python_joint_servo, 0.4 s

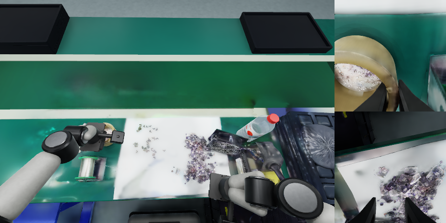R joints -57 63 -68 -111 -36 -35 -66, 361 -175 110, -1 0 -100, 21 98 0, 30. L joints -55 34 -61 -64 -14 15 -68, 532 251 48, -2 0 -100, -100 6 2, 12. Camera 377 3 666, 43 -3 -90, -2 -100 2
right.servo_j([-0.991, 1.100, -1.190, -1.939, -0.625, -0.605, -1.145])
right.gripper.move(0.030)
left.servo_j([-0.954, 0.590, -1.063, -1.118, -0.250, 0.256, -1.188])
left.gripper.move(0.012)

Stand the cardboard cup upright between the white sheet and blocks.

right.servo_j([-0.991, 1.099, -1.190, -1.939, -0.625, -0.604, -1.145])
left.servo_j([-0.935, 0.575, -1.052, -1.098, -0.268, 0.235, -1.161])
left.gripper.move(0.000)
